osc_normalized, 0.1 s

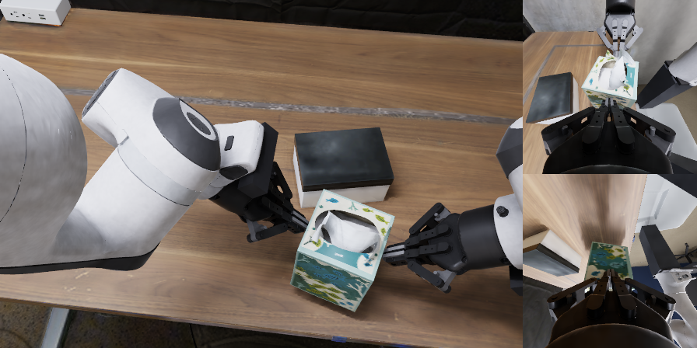R 379 -181 156, 6 69 -72, -99 11 3, 1. L 413 -34 164, -5 -70 -71, -100 7 0, 1. Camera 88 -16 796, 54 5 -84, 10 -100 0

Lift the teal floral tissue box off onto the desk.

[-0.009, -0.001, -0.017, -0.003, 0.001, -0.008, 0.99, -0.008, -0.001, -0.014, 0.000, -0.001, -0.007, 0.99]
